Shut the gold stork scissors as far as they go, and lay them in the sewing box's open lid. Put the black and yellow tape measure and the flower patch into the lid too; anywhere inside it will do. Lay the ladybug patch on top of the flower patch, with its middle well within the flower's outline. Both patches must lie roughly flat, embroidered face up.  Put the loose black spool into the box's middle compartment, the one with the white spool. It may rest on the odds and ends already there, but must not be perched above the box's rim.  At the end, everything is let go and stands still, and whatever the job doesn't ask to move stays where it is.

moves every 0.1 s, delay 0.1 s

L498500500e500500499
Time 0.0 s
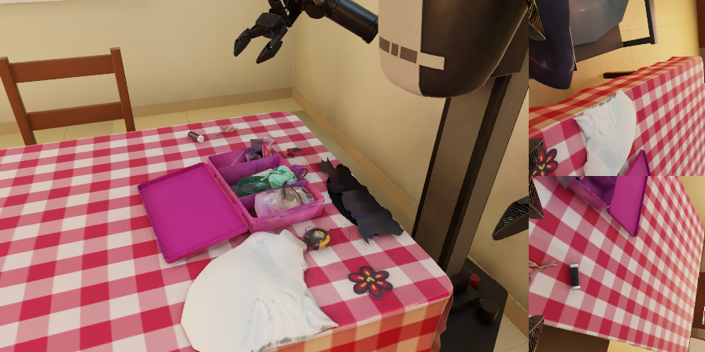C532 R484588544441558444432500573093e598569552 L568589337419558499498499600093e656569410

L493499499500500501500e499500497
L485498499500500503500e498501495
L478498500501500504500e497502492
L472499500502500505500e496502489
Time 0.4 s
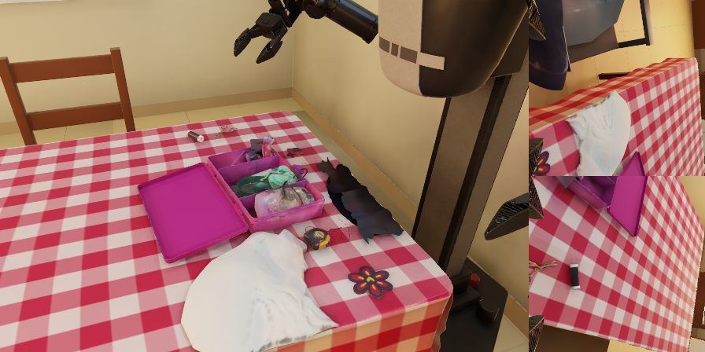C532 R484588544441558444432500573093e598569552 L563588337417555499498499600093e656570408

L467498501502500506500e495502486
L463499503503500506500e494502485
L459499505504500505500e493502482
L457501507504500505500e492502480
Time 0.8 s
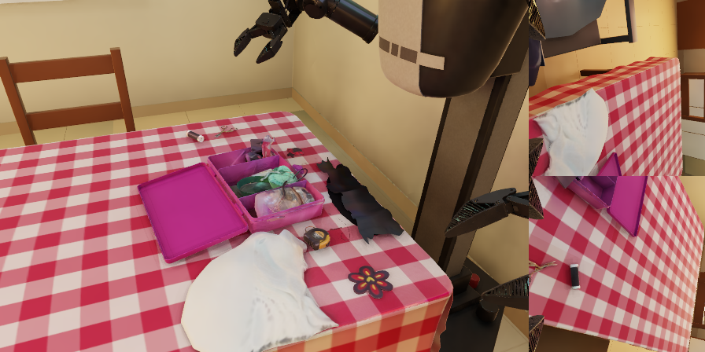C532 R484588544441558444432500573093e598569552 L548587337412548500496494600093e653570403

L455502510505500504500e492501480
L456506514506500503500e491501479
L457508518506500501500e491500479
L460514522507499499500e490499478
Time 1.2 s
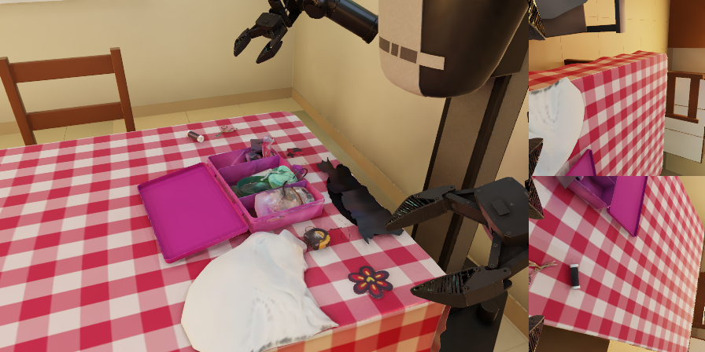C532 R484588544441558444432500573093e598569552 L528590343410544502494485599093e649570393

L463516525506500497500e490498477
L468522528506501494500e489497476
L473525530506501492500e489496476
L480529532505501491500e489495478
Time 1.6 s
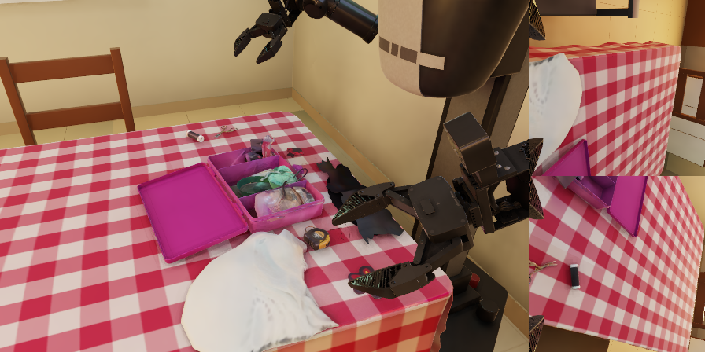C532 R484588544441558444432500573093e598569552 L516597353413550504492477597093e645570385

L487532533504501489500e490494479
L495535533503501486500e490494478
L503535531501502485500e490493479
L509535529499503485500e491492480
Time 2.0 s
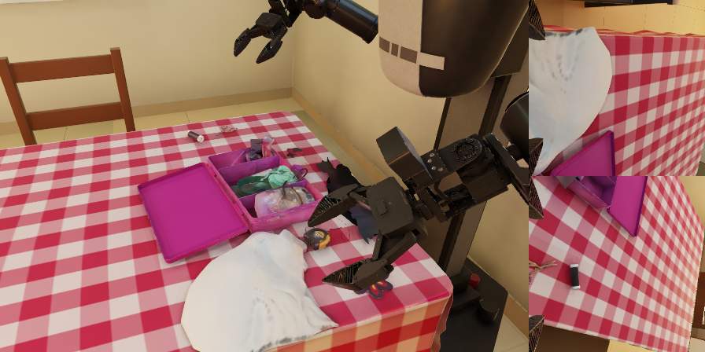C532 R484588544441558444432500573093e598569552 L514610366424565507488475596093e641567377

L516536526498503484500e491491481
L522535523498503483500e491491482
L526532518497503484500e492491483
L528528513495503485500e493491485
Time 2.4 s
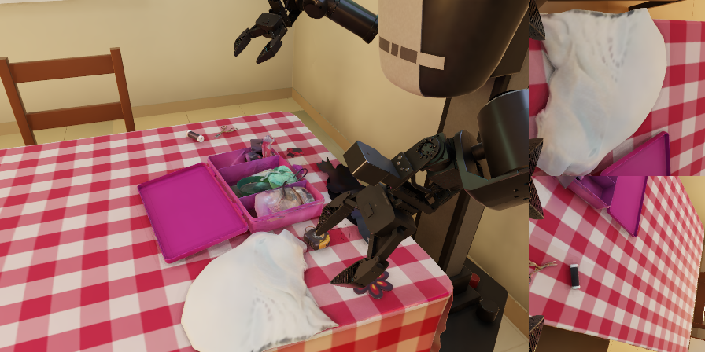C532 R484588544441558444432500573093e598569552 L522624375441580506486482597093e637564370

L530525510495503485500e494491486
L530522507495504486500e494491487
L529518503495504487500e495492489
L527515502495503489500e496493490
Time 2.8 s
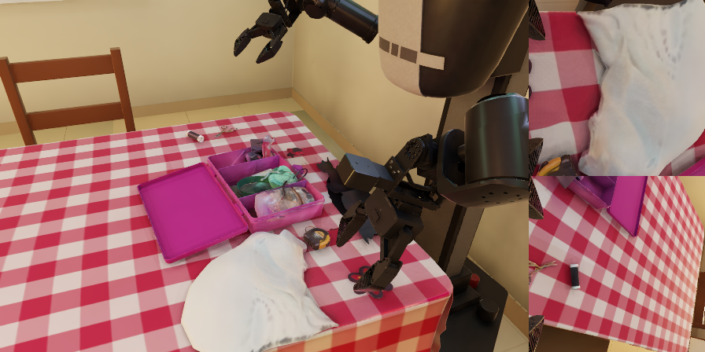C532 R484588544441558444432500573093e598569552 L535633378459591502488492599093e635560365

L523512499495502491500e498493492
L520509499496502493500e498495494
L514506499497502495500e498496496
L508504499499501497500e498498497
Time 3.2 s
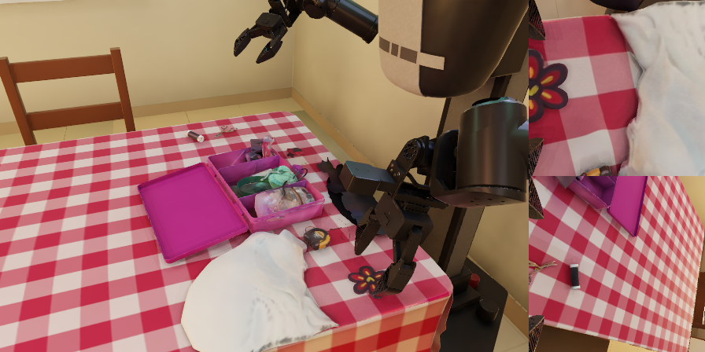C532 R484588544441558444432500573093e598569552 L543637377468595497490500599093e634558362

L504502499e499499498
L502501499
hold
hold
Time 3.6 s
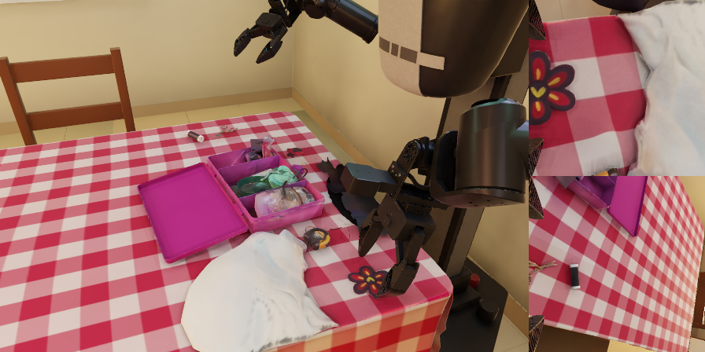C532 R484588544441558444432500573093e598569552 L543637377469595497490500600093e634558362

hold
L501501500
L502503500
L502504500500501499500
L502504500e499495495
L501503499e500494494
L501503499
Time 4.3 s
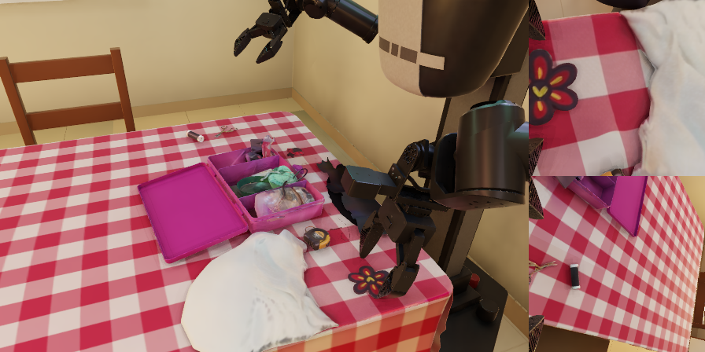C532 R484588544441558444432500573093e598569552 L544638377469595497491500600093e634557361

L501504500
L501504500
L501504500500501500500
L501505501
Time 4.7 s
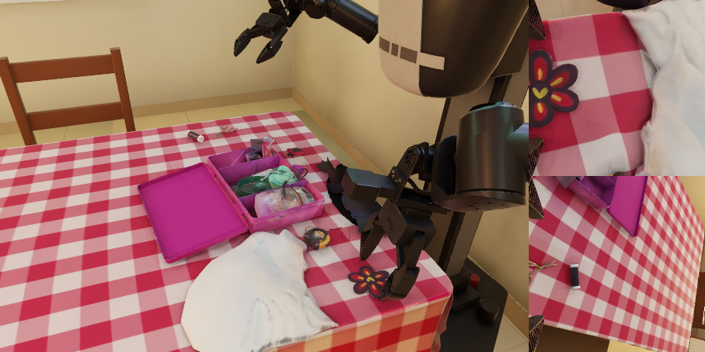C532 R484588544441558444432500573093e598569552 L544640377469595498492500600093e634557361

L501505500
L501504500
L501504501
L501505501
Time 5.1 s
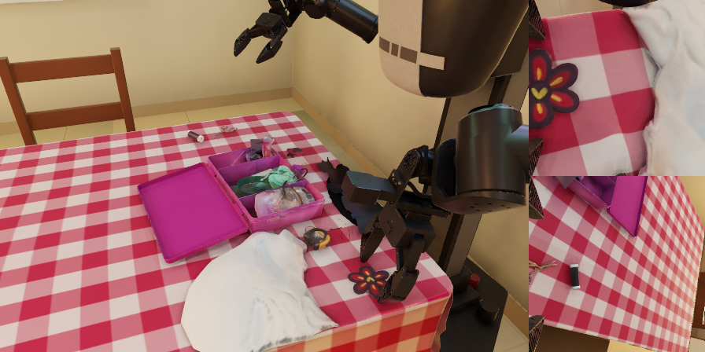C532 R484588544441558444432500573093e598569552 L544641377469595497492500600093e634557360

L501506501
L500500500
hold
hold
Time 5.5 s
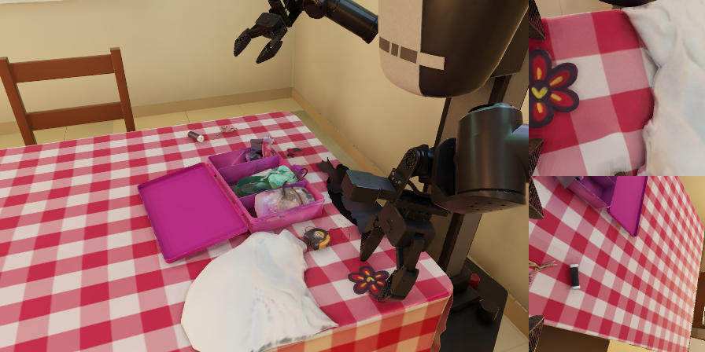C532 R484588544441558444432500573093e598569552 L544641377469595498492500600093e634557360

hold
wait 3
L500499500500500501492
L501497500500500501492
L502496500500500500486
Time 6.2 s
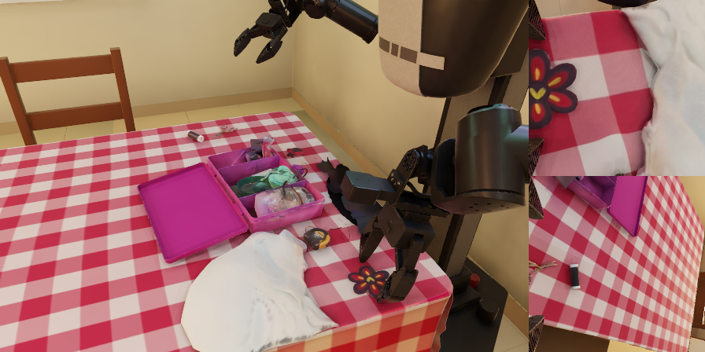C532 R484588544441558444432500573093e598569552 L544640377469595497492500600090e634557361

L502496501500500500488
L502498501500501500482
L502500500500500500486
L502501500500500500489
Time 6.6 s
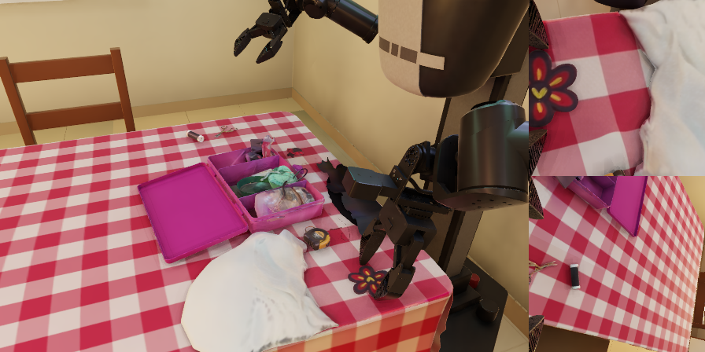C532 R484588544441558444432500573093e598569552 L544639377468595497492500600076e635556360

L503501500500500499492
L503501500500500499492
L502501500500500499492
L502491500
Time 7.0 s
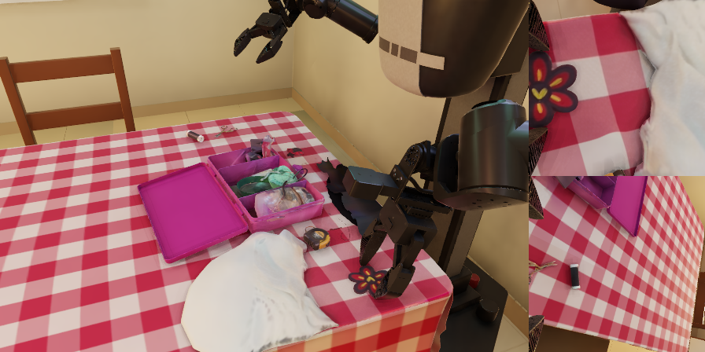C532 R484588544441558444432500573093e598569552 L545638377469595498492500600076e634556360

L502481500
L487468503501500502490
L476460508502500504490
L463458514503499505490e472499489
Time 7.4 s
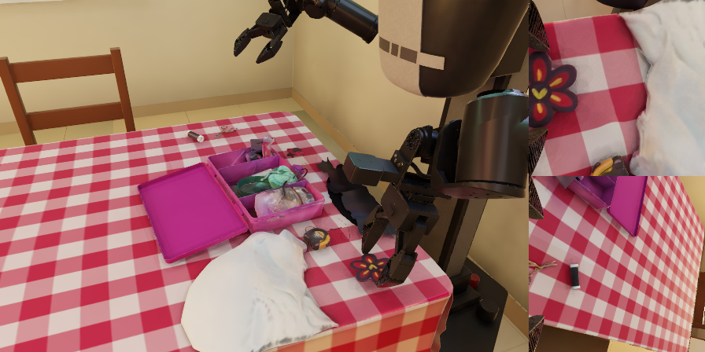C532 R484588544441558444432500573093e598569552 L542628380469595500492498600076e630555358

L457460519503499504490e462501490
L456462520502500503490
L455462522503500504490
L455461523504500504490
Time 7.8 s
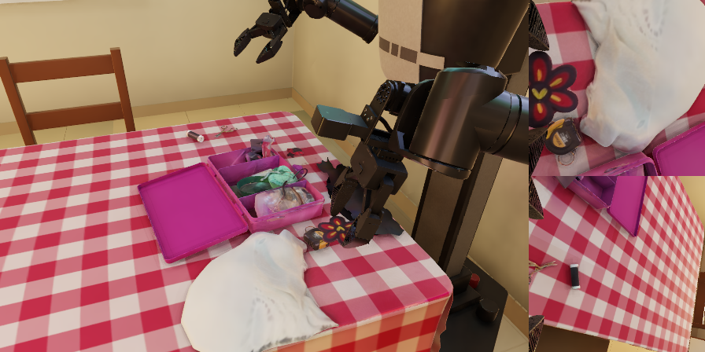C532 R484588544441558444432500573093e598569552 L525613388464593503491493599076e616555355

L455461523504500504490e455490493
L458464521503499504490e459486492
L464467518502500503490
L479481511
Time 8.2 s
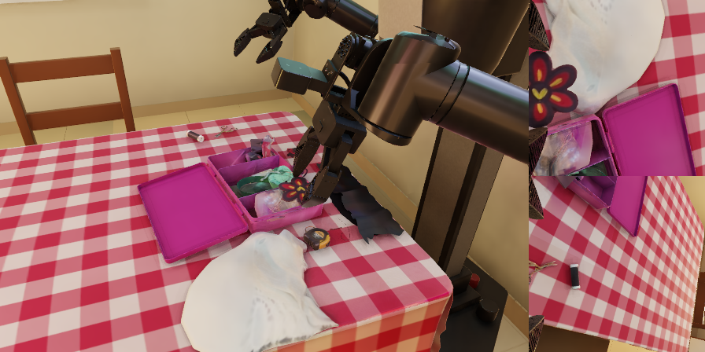C532 R484588544441558444432500573093e598569552 L509599397461592508490487599076e601553354

L492492504
hold
hold
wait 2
L494501501501499501490e497502502
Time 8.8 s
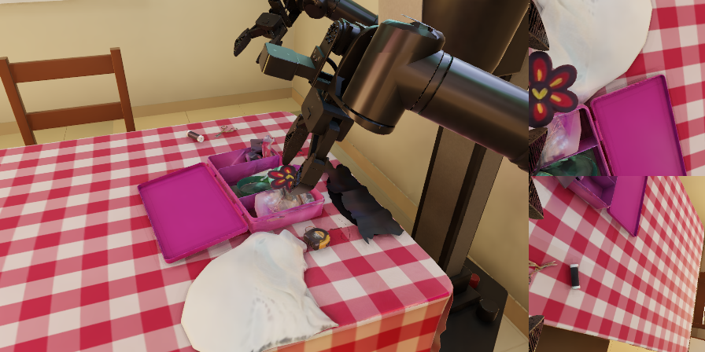C532 R484588544441558444432500573093e598569552 L507597398460591508490487599076e596553356

L481507503502498501490e489505507
L466514507503497502490e478509514
L453521513504496502490e469512521
L446527520505497502490e461512527
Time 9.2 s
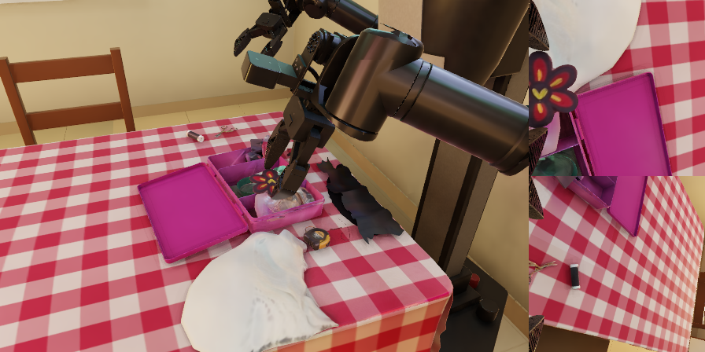C532 R484588544441558444432500573093e598569552 L495602400457590509486483598076e589556361

L444531526504498501490e457509532
L447533530e455506536
L452532535501502499490e456502538
L461528536500503499490e461498536
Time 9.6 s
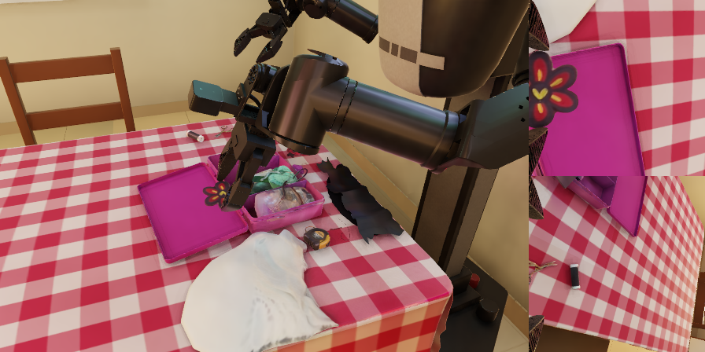C532 R484588544441558444432500573093e598569552 L472616412455589512485480597076e573558374

L471524532499503499490e468496532
L480518526499503499490e476495526
L489511516499502498490e485496516
L496504506e493497507
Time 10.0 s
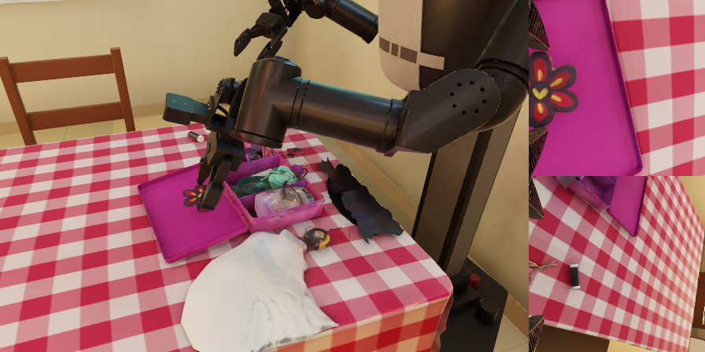C532 R484588544441558444432500573093e598569552 L463623422457590512489482598076e563557384

hold
hold
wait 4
L500505500
L500510500
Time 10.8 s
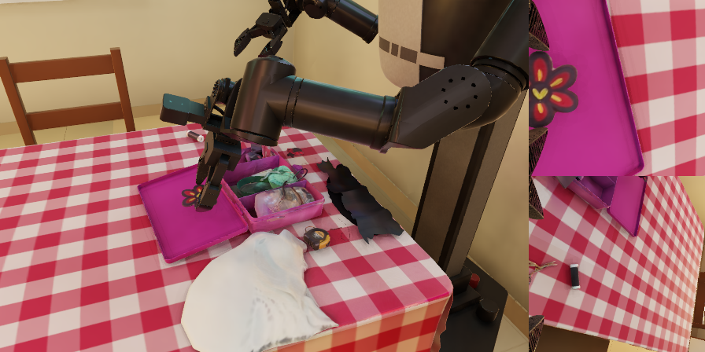C532 R484588544441558444432500573093e598569552 L463624422457590512489482598076e562557385

L500513500
L501514501
L501514502
L501515502e500497496
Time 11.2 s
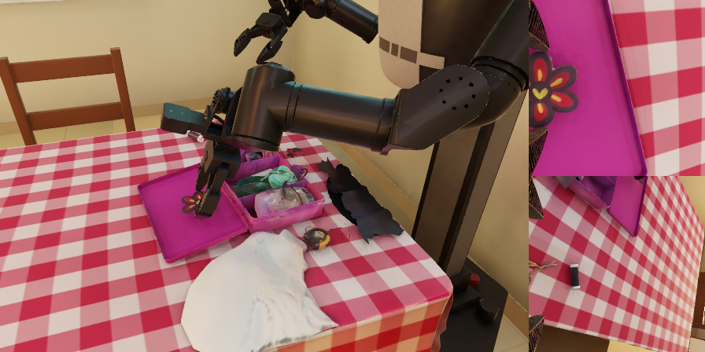C532 R484588544441558444432500573093e598569552 L463629422457590511489482598076e562557386

L501509501500500500514e500497495
L502504495499501500514
L500501497500500500511
L500500498499500500506
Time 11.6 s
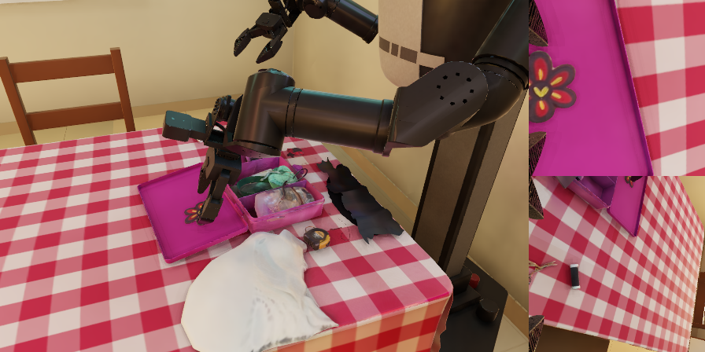C532 R484588544441558444432500573093e598569552 L463631423457590512490481598087e562556385

hold
hold
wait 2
L500488500
L500475500
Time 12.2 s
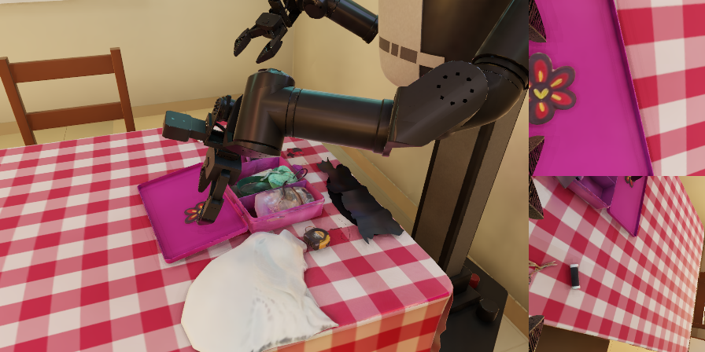C532 R484588544441558444432500573093e598569552 L464630423458590511490483598089e562557384

L509463496501497500472
L519460491500495499472
L514478494500497500476
L503493498501499501489e504498493
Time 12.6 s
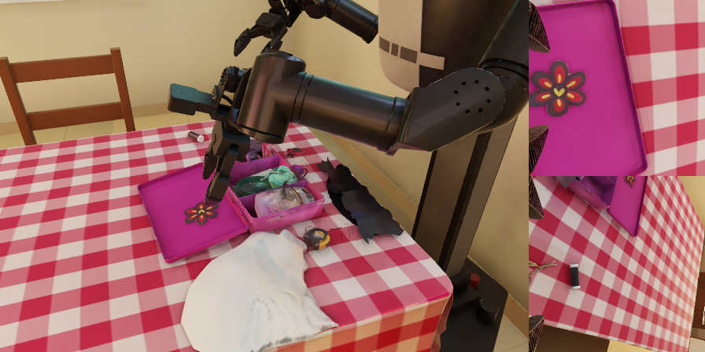C532 R484588544441558444432500573093e598569552 L468617421458590510486483597063e564557381

Le500497495
L500500498
hold
hold
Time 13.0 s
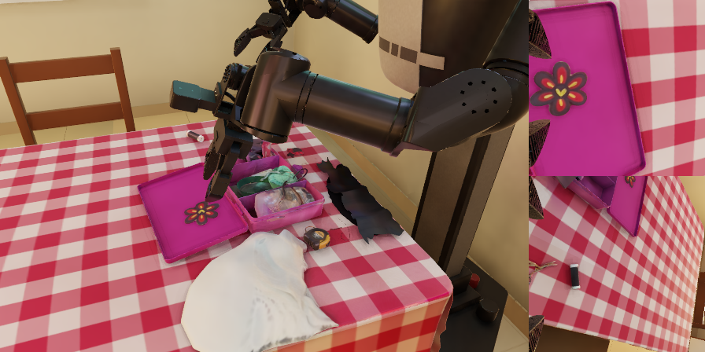C532 R484588544441558444432500573093e598569552 L469617421458590510485483597061e566557379

L500499498e500498497
L501496493498500502500e504496490
L503492486496499504500e509494481
L508490482495498505500e514490473
L517492480495498505500e520487466
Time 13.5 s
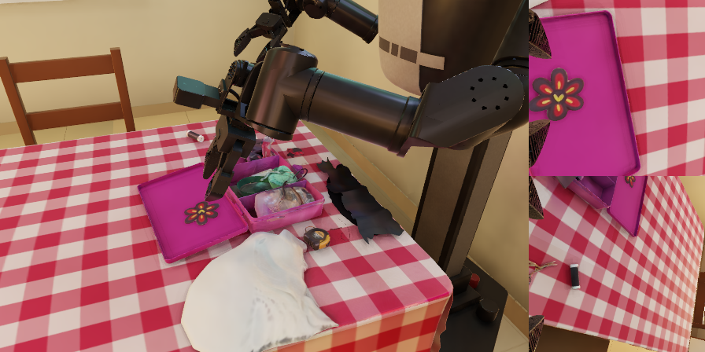C532 R484588544441558444432500573093e598569552 L469614417453588506484485598061e569554373

L528496480495498503500e525483463
L541502482496498500500e529480462
L552506484498498498500e533478462
L562511485500496496500e537476465
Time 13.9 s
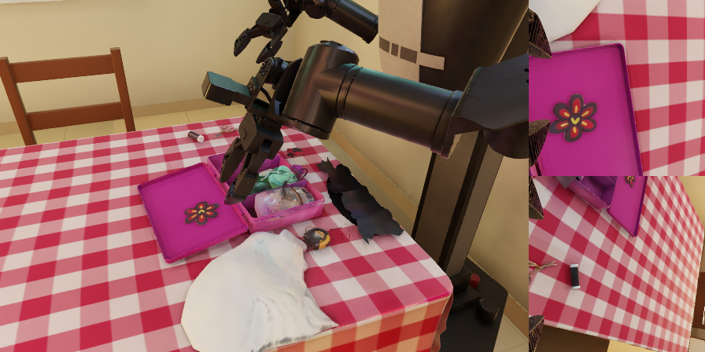C532 R484588544441558444432500573093e598569552 L487613409452588501479488597061e582546357

L568513487501494493500e539475469
L571514489502494491500e538476474
L568511491503493492500e536478479
L560509493503492492500e532481484
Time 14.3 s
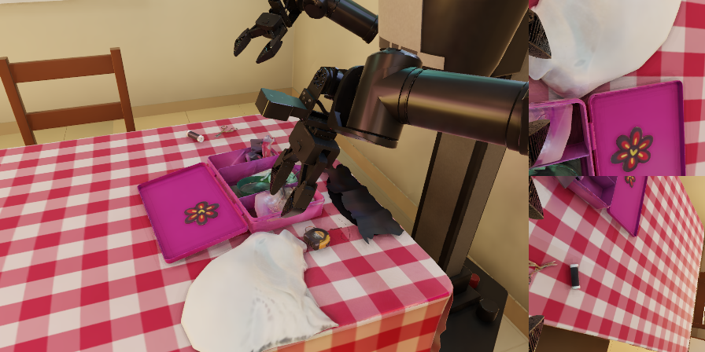C532 R484588544441558444432500573093e598569552 L514618405461592500468487594061e595538347

L547506497503494493500e524486490
L528503498502497496500e515491494
L512501498e506496498
L503500499
